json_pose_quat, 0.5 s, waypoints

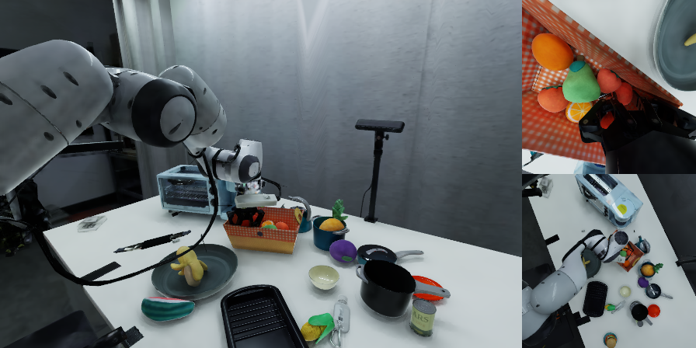R 684 202 41, -9 8 -99, -86 50 12, 40. Camera 110 -418 499, 71 65 -27, 66 -75 -5
{"arm": {"position": [0.684, 0.202, 0.041], "rotation": [0.020, 0.497, -0.865, -0.060], "gripper": 0.040}}

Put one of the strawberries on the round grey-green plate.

{"arm": {"position": [0.683, 0.188, 0.101], "rotation": [0.022, 0.499, -0.864, -0.062], "gripper": 0.000}}
